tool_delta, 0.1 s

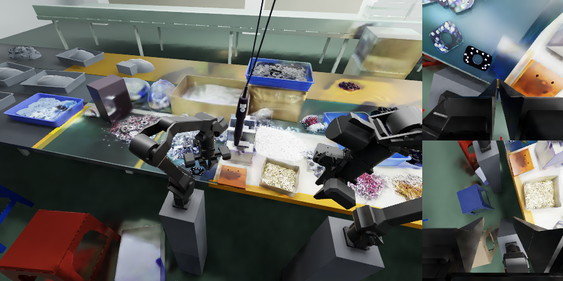R 290 467 304, -37 93 2, 47 17 87, 53. L -18 664 536, 0 100 -3, 96 0 26, 2. Camera 715, 0 68 73, 100 0 0

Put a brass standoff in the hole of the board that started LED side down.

R500500500500500500499 L524472514500501479499
